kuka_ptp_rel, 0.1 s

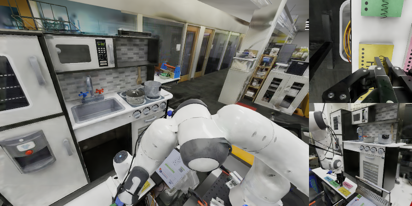R joints 52 63 -12 -102 18 157 114, 457 337 54, -1 -12 -99, 100 6 -2, 9. Camera 79 524 907, 66 -58 -48, -63 -77 6

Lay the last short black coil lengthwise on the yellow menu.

PTP_REL {A1 0.29, A2 0.43, A3 -0.20, A4 0.28, A5 -0.04, A6 -0.06, A7 0.32}
GRIP(0.0)
